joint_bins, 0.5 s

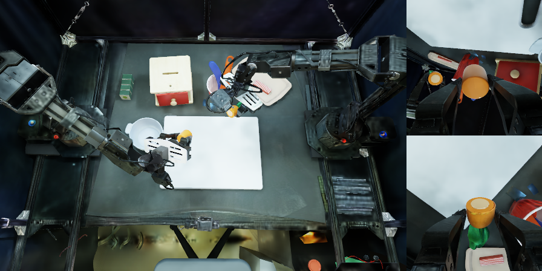R joints -15 2 18 16 64 -59, 42 -92 129, -21 14 -97, 77 64 -7, 37. L joints -32 7 26 53 62 41, -56 73 131, 56 -46 -69, 32 89 -34, 36. Camera -316 14 894, 33 0 -94, 1 -100 1

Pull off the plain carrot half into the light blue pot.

61 141 103 106 167 164 0 168 86 145 33 122 105 0
